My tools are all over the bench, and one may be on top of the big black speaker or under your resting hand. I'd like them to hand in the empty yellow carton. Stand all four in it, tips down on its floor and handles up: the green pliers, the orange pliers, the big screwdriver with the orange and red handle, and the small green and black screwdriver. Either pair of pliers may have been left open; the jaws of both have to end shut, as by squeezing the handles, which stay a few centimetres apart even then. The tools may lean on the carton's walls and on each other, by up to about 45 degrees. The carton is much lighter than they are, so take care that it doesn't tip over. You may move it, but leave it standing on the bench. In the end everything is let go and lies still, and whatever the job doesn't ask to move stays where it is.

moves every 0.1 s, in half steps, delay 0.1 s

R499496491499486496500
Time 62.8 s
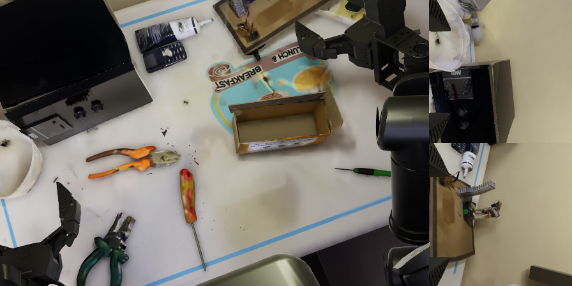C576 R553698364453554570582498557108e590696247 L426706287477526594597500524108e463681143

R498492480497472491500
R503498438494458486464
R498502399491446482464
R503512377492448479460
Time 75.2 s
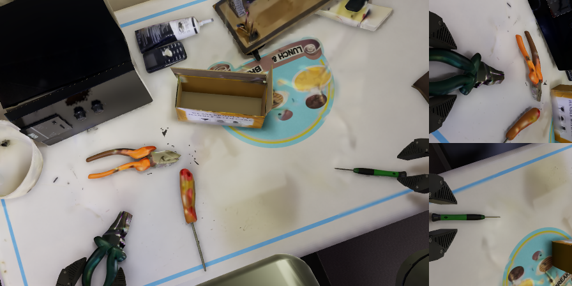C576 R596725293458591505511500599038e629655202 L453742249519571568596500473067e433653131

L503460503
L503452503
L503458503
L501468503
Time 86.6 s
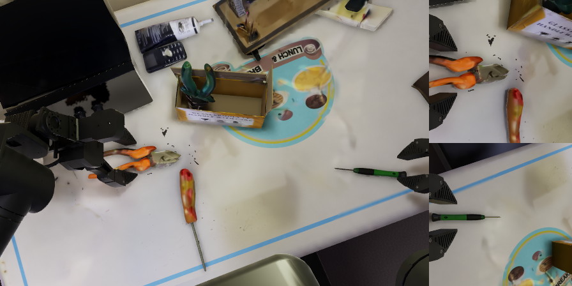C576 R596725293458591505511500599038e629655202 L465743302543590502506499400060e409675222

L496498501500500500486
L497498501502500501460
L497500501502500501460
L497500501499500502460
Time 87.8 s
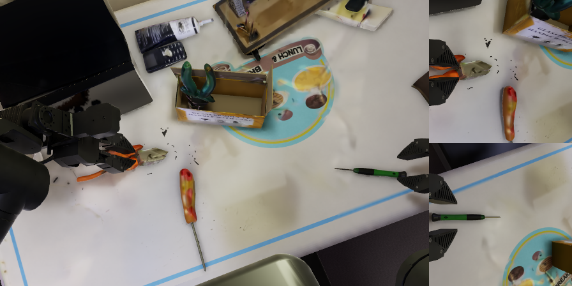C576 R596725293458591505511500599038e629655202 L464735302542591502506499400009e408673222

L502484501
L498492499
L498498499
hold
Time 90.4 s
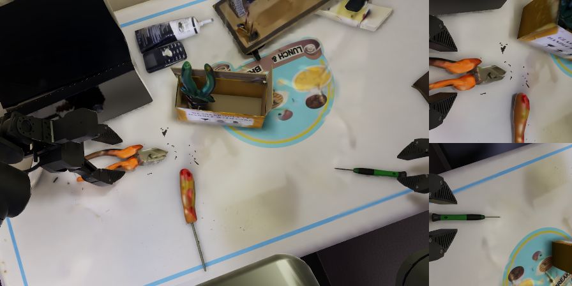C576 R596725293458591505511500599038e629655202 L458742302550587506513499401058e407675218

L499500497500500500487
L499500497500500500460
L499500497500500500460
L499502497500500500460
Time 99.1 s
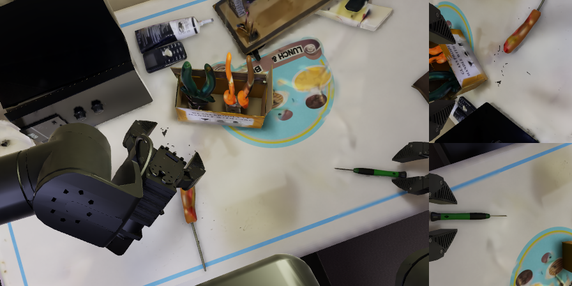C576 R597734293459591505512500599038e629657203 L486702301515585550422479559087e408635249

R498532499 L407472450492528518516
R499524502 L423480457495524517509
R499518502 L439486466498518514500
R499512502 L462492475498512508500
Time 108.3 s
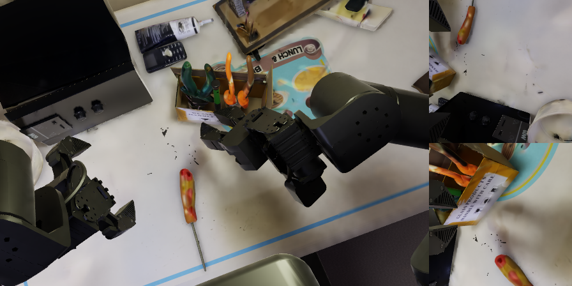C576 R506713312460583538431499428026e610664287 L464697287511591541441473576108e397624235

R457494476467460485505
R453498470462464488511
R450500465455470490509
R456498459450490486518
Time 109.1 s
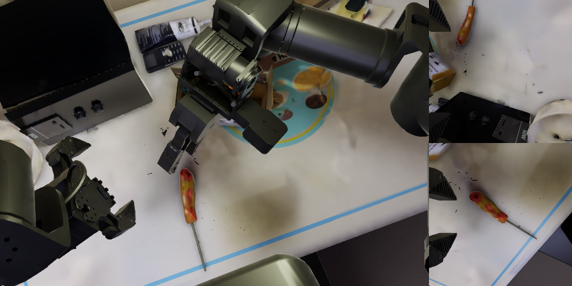C576 R491712294473591469437459434051e580654306 L464697287511591541441473576108e397624235

R513526479481552454500
R510530482487546454500
R509534486489544455500e482488509
R504534489491534462500e474484511
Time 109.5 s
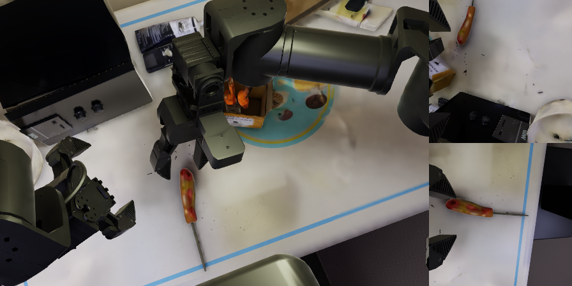C576 R492717291491592463407479470055e581654306 L464697287511591541441473576108e397624235

R503534497494526467500
R501530498496518478500
R501526498498510487500
R503516499500504494500e488490505
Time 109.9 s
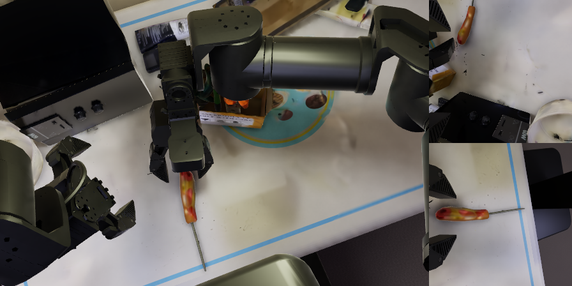C576 R493723290503591460401498487055e576652307 L464697287511591541441473576108e397624235

R501508498e494486506
hold
hold
hold
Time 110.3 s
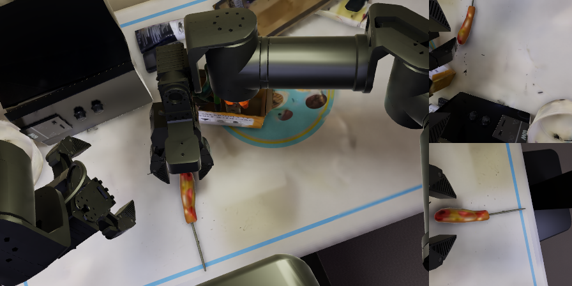C576 R493725290504591460401500488055e575651308 L464697287511591541441473576108e397624235

hold
R500520500
R502540501
R504552499
R503554499
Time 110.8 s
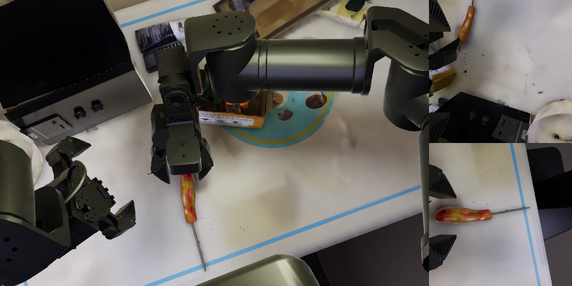C576 R493730290504592460401499489055e575653307 L464697287511591541441473576108e397624235

R503548497
R503542497e486506498
R501532498e485502500
R502522501
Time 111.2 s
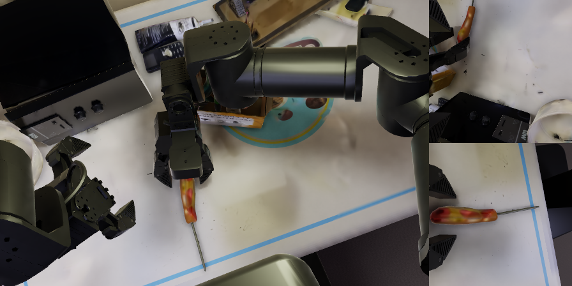C576 R493739290504591459401499489055e573655306 L464697287511591541441473576108e397624235

R502512501
R503510499
R501506498499500497460
R501504498499500497460
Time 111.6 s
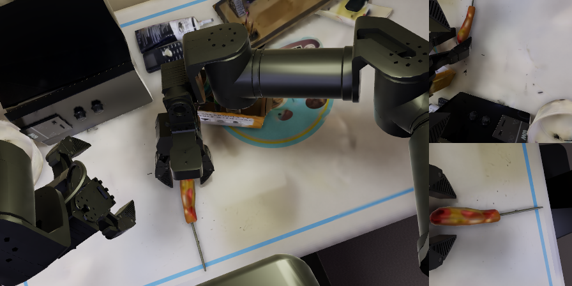C576 R493741290504591460401500489051e572656306 L464697287511591541441473576108e397624235

R501502498500500500460
R502502501500500500470
R502502501500500500470
R503502499500500500470
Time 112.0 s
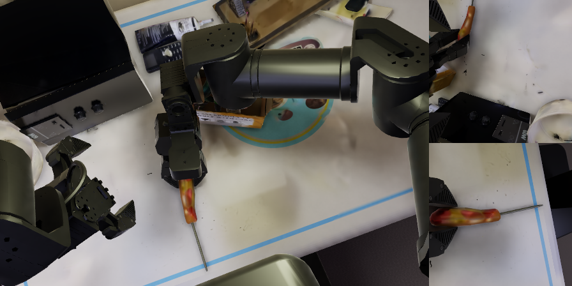C576 R493741290504591459401500489030e571656306 L464697287511591541441473576108e397624235

R501490498
R500478500
R497460501
R497450503
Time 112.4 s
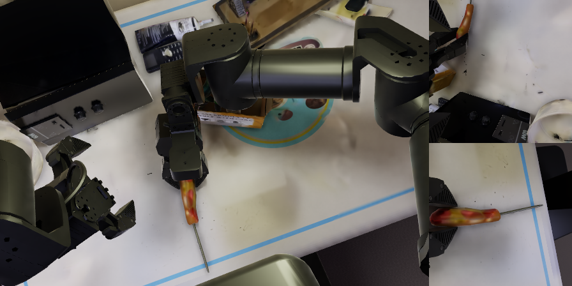C576 R494739289505591459401501489030e572655306 L464697287511591541441473576108e397624235

R497458503
R497468503
R497482503
R497492503e496488505
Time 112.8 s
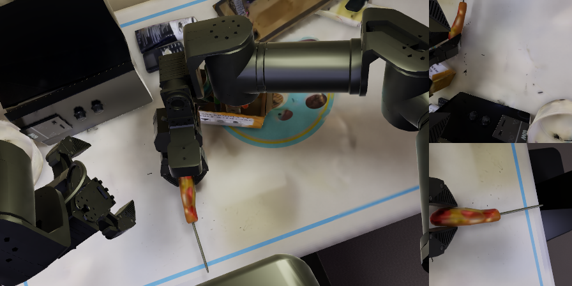C576 R493732290505591459401500489030e574652307 L464697287511591541441473576108e397624235

R497496501e496490505
R499496502
R497496501
R497496501
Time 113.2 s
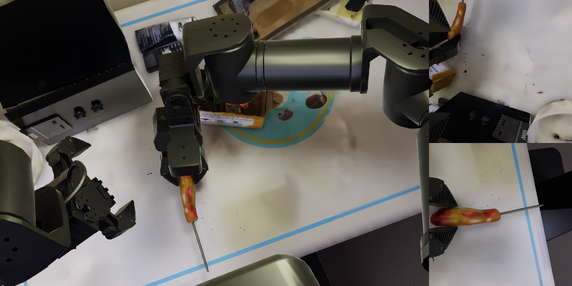C576 R493732290505591459401500489030e574651308 L464697287511591541441473576108e397624235

R497496501
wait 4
R503480505503500503490
R506460508508498507490
R513442525524498518490
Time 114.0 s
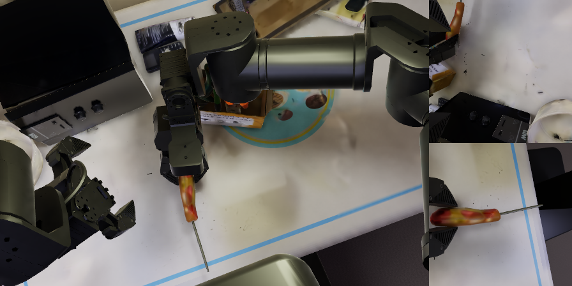C576 R494729290503592461401499488030e577649308 L464697287511591541441473576108e397624235

R522436536537496528490
R536428551544496535490
R546424561547494536490
R556420574547494536490
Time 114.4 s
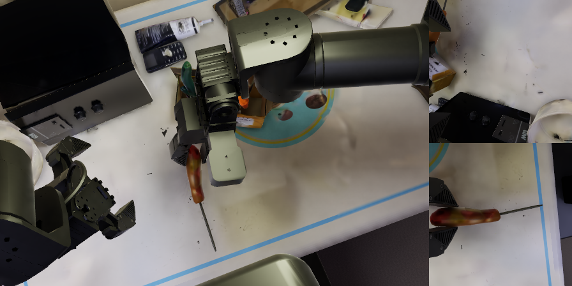C576 R499716299483598487403481483030e596641306 L464697287511591541441473576108e397624235

R564416577547492536490
R569412580548494534490
R570410577547494531490
R572406571547494530490
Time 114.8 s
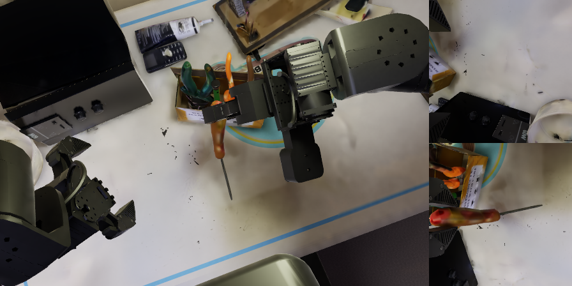C576 R510698315457589518412464467030e622631291 L464697287511591541441473576108e397624235

R573402563548492528490
R565400546548494521490
R559402533550496516490
R539428523543498511490
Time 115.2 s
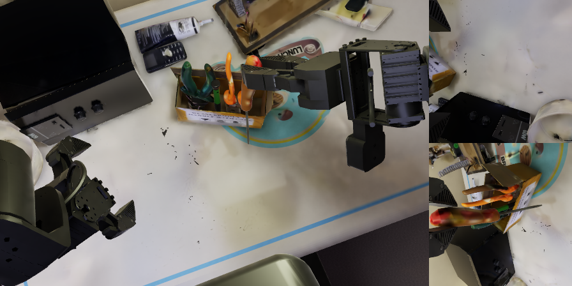C576 R523678326440568542422463449030e639622269 L464697287511591541441473576108e397624235

R528454524536502507490e520472429
R514482517522502505490e510478463
R509504511512502502490
R503506505
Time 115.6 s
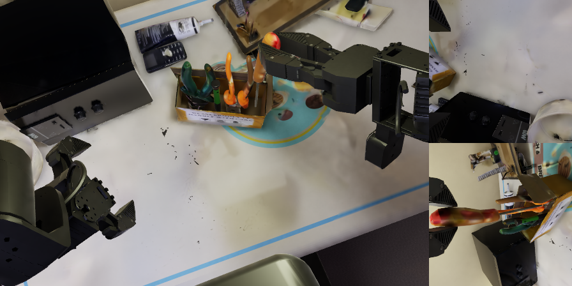C576 R528669331437553556424472441030e644618256 L464697287511591541441473576108e397624235

R503506499
hold
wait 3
R500518500498500499490
R502534501
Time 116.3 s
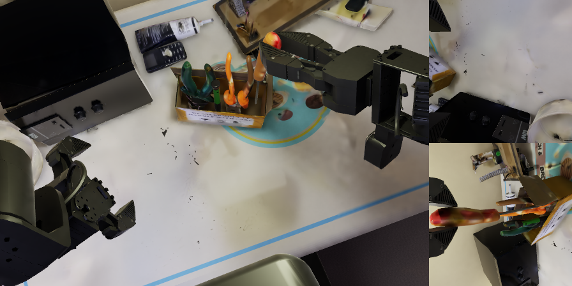C576 R528670331437552557424473441030e644618255 L464697287511591541441473576108e397624235

R503560499496500499490
R503580499
R502588494
R502586494494500500490
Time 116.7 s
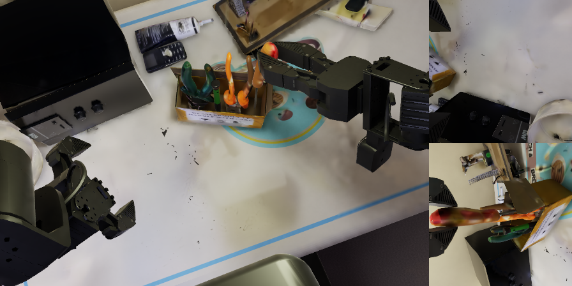C576 R529682332437553557424473441030e643619258 L464697287511591541441473576108e397624235

R502572494
R503558497
R501542498
R501532498
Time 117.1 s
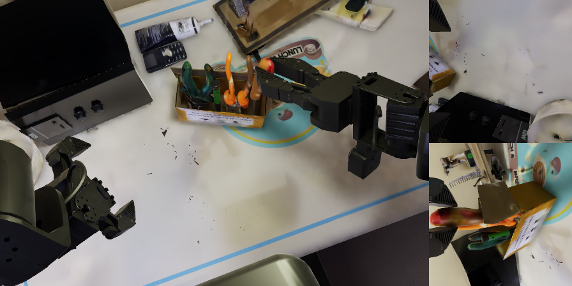C576 R529695331437554556424471442030e642622262 L464697287511591541441473576108e397624235

R500520500
R502514501
R500506500500500500514
R500504500500500500511
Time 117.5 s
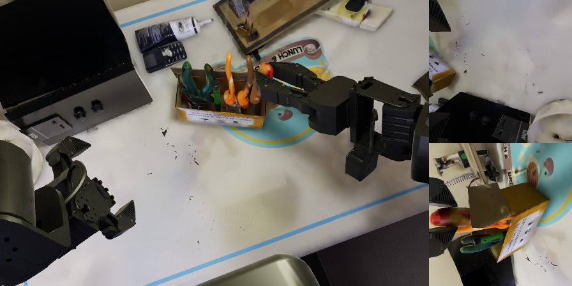C576 R529698331437554556424471442030e641623264 L464697287511591541441473576108e397624235

R499502502500500500509
hold
hold
hold
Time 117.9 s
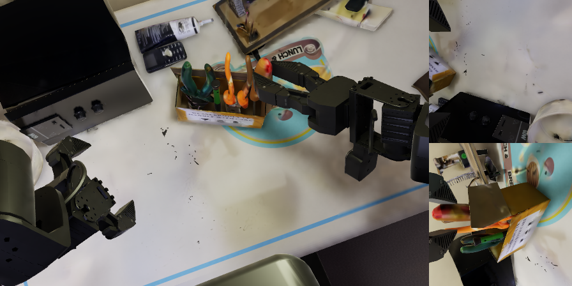C576 R529698331437554556424471442040e642622263 L464697287511591541441473576108e397624235

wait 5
R515492492
R528484486
R554468475501500498516
R572456466503500499516
R579452468502502501537
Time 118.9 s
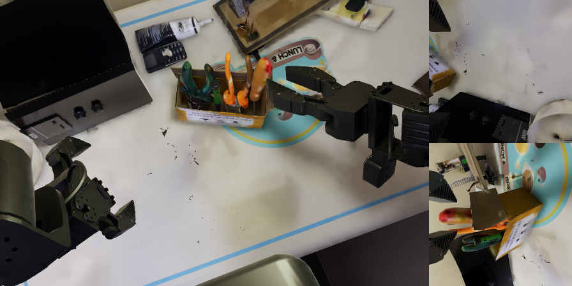C576 R537695326436555555424471441047e644617253 L464697287511591541441473576108e397624235

R575456467502502501529
R562464477503502499540
R545474483501502498535e488454439
R524484491501502498525e490470472
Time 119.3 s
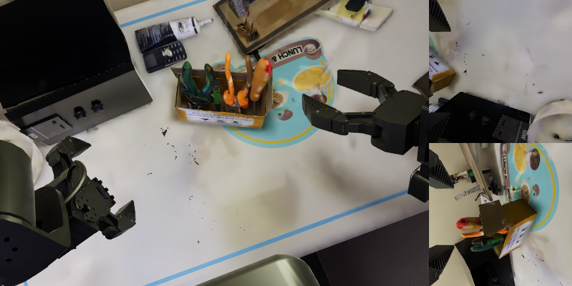C576 R550687320436554555424471442089e644607234 L464697287511591541441473576108e397624235

R509494497501500498512
R498498499
hold
hold
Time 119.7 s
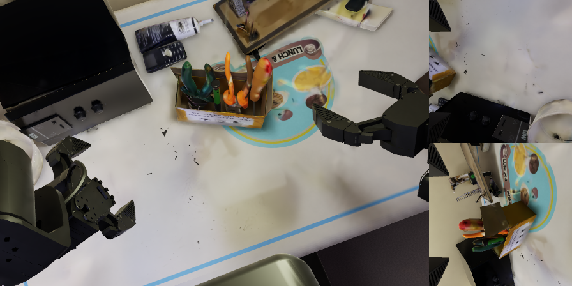C576 R552686319437554555424471442108e643604231 L464697287511591541441473576108e397624235

hold
hold
hold
hold
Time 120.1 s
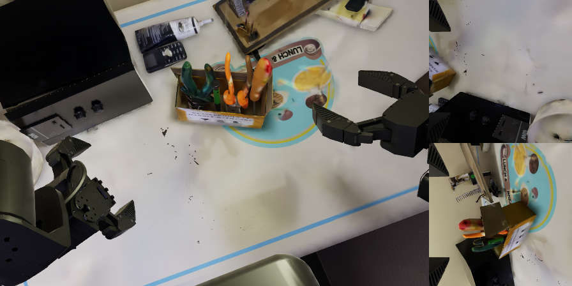C576 R552686319437554555424471442108e643604231 L464697287511591541441473576108e397624235

hold
hold
hold
hold
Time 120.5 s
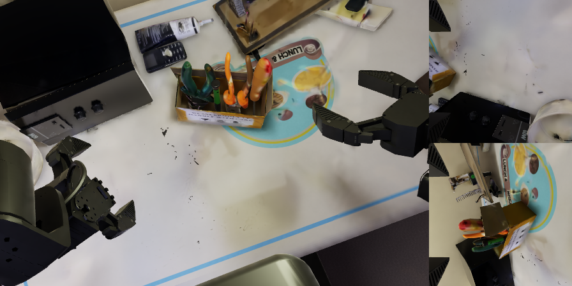C576 R552686319437554555424471442108e643604231 L464697287511591541441473576108e397624235

hold
hold
hold
hold
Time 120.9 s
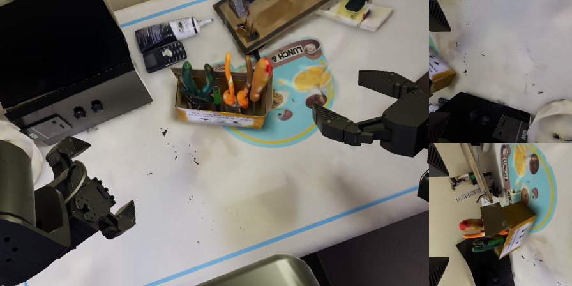C576 R552686319437554555424471442108e643604231 L464697287511591541441473576108e397624235

done
